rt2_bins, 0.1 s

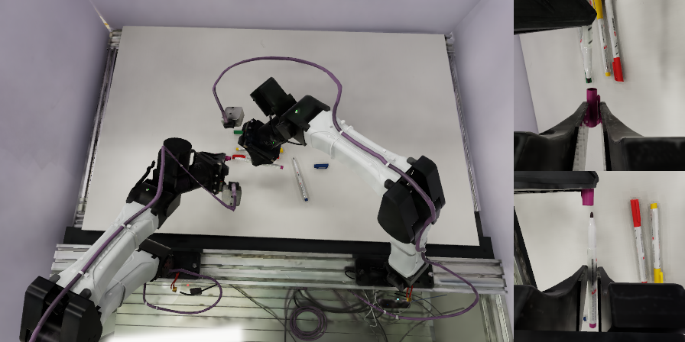R 270 67 117, -12 59 -80, 95 -16 -26, 9. L 267 152 112, 45 -67 -58, -70 13 -70, 13. Camera 3 47 880, 29 2 -96, 4 -100 -1

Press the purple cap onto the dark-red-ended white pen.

0 128 128 128 128 128 128 255 128 128 128 128 128 128 255
